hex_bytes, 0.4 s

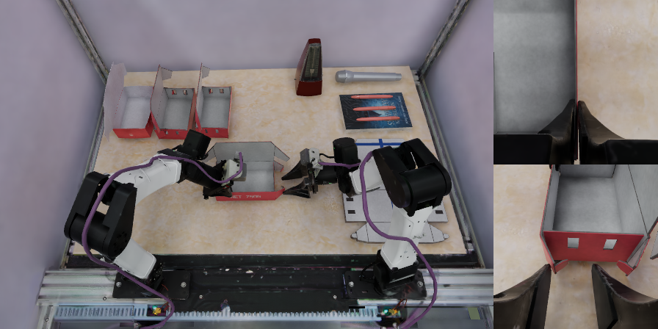R 84 923 445, -99 17 -2, -3 -2 100, 41. L -82 910 414, 71 70 -2, 0 -3 -100, 2. Camera 969, -3 87 49, 100 4 0

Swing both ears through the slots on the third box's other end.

7F58017FA8098057F68B2800800800800800800FFF
